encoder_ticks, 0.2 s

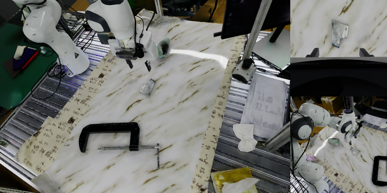R joints 20 1 -21 -139 2 142 -53, -7 -493 176, 3 -1 -100, -10 100 -2, 80. Camera -424 -864 772, 40 39 -83, 44 -88 -20
2276,2060,1807,461,2076,3665,1441,80

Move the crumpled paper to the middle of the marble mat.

2288,2062,1798,462,2050,3659,1468,81
